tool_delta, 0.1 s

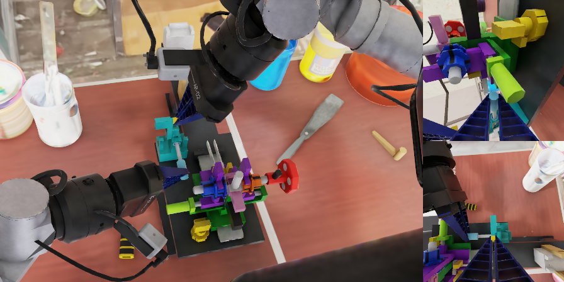R 22 578 412, -50 86 -13, -24 0 97, 6. L 39 656 348, 82 34 47, -34 94 -8, 13. Camera 856, 11 83 54, 99 -14 0

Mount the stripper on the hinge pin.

R498500503500500500494 L500500500500500500487
